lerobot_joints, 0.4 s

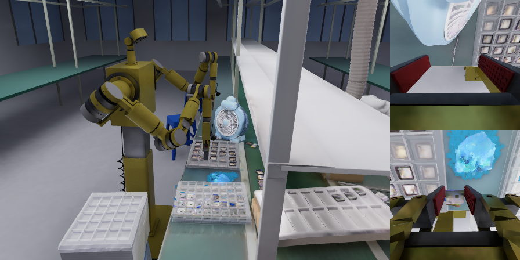R joints -48 107 -149 90 33 -121 -104, 404 -95 105, 0 1 -100, -1 -100 -1, 36. L joints -138 -71 116 -116 -59 143 -57, 406 426 218, -2 0 -100, -1 -100 0, 83. Camera 492 -1495 761, -10 93 -34, 99 11 0
{"right_j1.pos": -48.2, "right_j2.pos": 106.8, "right_j3.pos": -149.3, "right_j4.pos": 89.5, "right_j5.pos": 33.3, "right_j6.pos": -120.7, "right_j7.pos": -104.3, "right_grip.pos": 44, "left_j1.pos": -137.7, "left_j2.pos": -71.5, "left_j3.pos": 115.9, "left_j4.pos": -115.6, "left_j5.pos": -59.0, "left_j6.pos": 142.7, "left_j7.pos": -57.0, "left_grip.pos": 100}

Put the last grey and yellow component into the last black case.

{"right_j1.pos": -46.6, "right_j2.pos": 106.4, "right_j3.pos": -149.5, "right_j4.pos": 88.8, "right_j5.pos": 34.6, "right_j6.pos": -120.2, "right_j7.pos": -103.9, "right_grip.pos": 39, "left_j1.pos": -137.7, "left_j2.pos": -71.5, "left_j3.pos": 115.9, "left_j4.pos": -115.6, "left_j5.pos": -59.0, "left_j6.pos": 142.7, "left_j7.pos": -57.0, "left_grip.pos": 100}
